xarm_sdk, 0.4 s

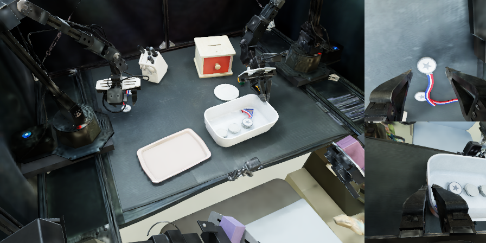R -144 -167 72, -86 8 -51, -3 98 20, 5. L 91 293 29, 0 1 -100, 31 95 1, 59. Camera -635 377 680, 62 -28 -73, -41 -91 0
right.set_servo_cartesian([-143.6, -167.3, 72.1, 158.4, -56.7, -160.2])
right.set_gripper_position(68)
left.set_servo_cartesian([91.0, 292.8, 29.4, 179.3, -0.2, 162.2])
left.set_gripper_position(794)

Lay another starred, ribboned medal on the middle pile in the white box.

right.set_servo_cartesian([-143.6, -167.1, 72.1, 158.4, -56.7, -160.1])
right.set_gripper_position(12)
left.set_servo_cartesian([90.6, 291.6, 16.0, 179.6, 0.1, 162.3])
left.set_gripper_position(807)
